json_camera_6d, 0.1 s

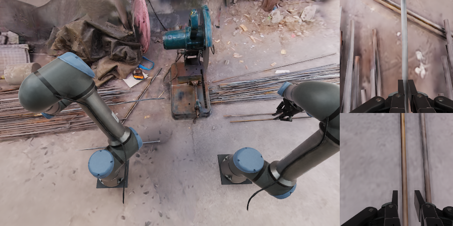R 660 23 1200, -41 42 81, -2 -89 45, 24. L -447 -55 1292, 49 36 79, 9 88 -46, 8. Camera 1200, 1 -46 -89
{"right": {"position": [0.660, 0.023, 1.200], "rotation": [-0.913, -0.165, -0.373, -0.024, -0.891, 0.454], "gripper": 0.024}, "left": {"position": [-0.447, -0.055, 1.292], "rotation": [0.866, -0.298, -0.402, 0.093, 0.885, -0.456], "gripper": 0.008}}

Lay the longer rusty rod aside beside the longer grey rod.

{"right": {"position": [0.660, 0.023, 1.200], "rotation": [-0.913, -0.164, -0.373, -0.025, -0.891, 0.454], "gripper": 0.024}, "left": {"position": [-0.446, -0.079, 1.246], "rotation": [0.872, -0.291, -0.394, 0.088, 0.885, -0.457], "gripper": 0.000}}
